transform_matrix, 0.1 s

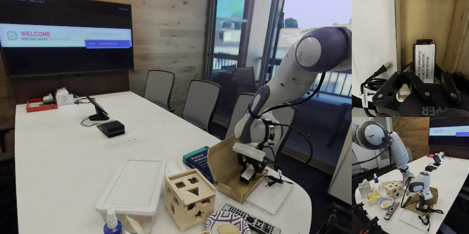R 578 -221 33, 0 1 -100, 98 22 0, 51. Camera 84 558 636, 77 -53 -35, -56 -83 2
matrix: -0.222 0.975 -0.002 0.578 0.975 0.222 0.011 -0.221 0.011 0.001 -1.000 0.033; gripper: 0.051

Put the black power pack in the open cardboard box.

matrix: -0.205 0.979 0.003 0.580 0.979 0.205 -0.002 -0.223 -0.002 0.003 -1.000 0.022; gripper: 0.010
